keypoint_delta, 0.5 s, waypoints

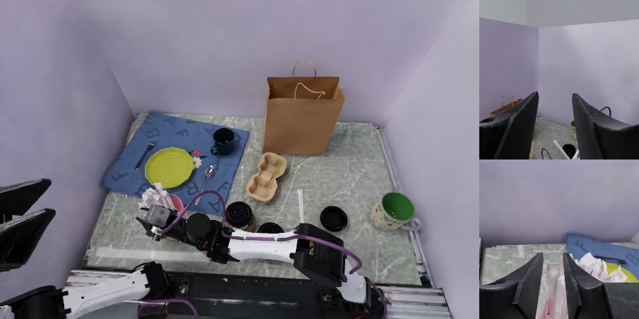R -268 691 285, -94 -14 30, 33 -28 90, 25. L -241 288 137, 72 -58 37, 46 0 -89, 41. Camera 935, 0 83 56, 100 0 0

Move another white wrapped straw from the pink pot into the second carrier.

R488506505501506507498509499 L500500500498500504502500496
